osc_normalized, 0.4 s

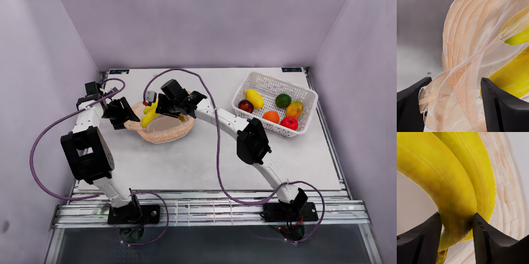R 425 176 128, 44 58 -68, 89 -17 43, 31. L 366 332 118, 43 -36 -83, 25 -83 50, 52. Camera -180 34 949, 51 1 -86, -1 -100 -2

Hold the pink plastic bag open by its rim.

[-0.009, -0.004, -0.146, 0.007, 0.004, -0.001, 1.00, 0.000, 0.000, 0.000, 0.000, 0.000, 0.000, 0.73]
